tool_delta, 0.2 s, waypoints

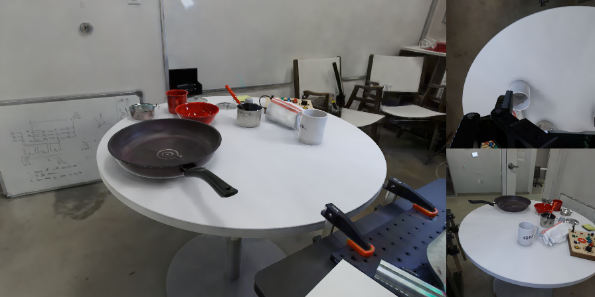R 356 -23 619, -3 100 8, -90 1 -43, 88. Camera 399, 1 46 89, 100 -2 0

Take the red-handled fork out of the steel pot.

R492502505500500500460
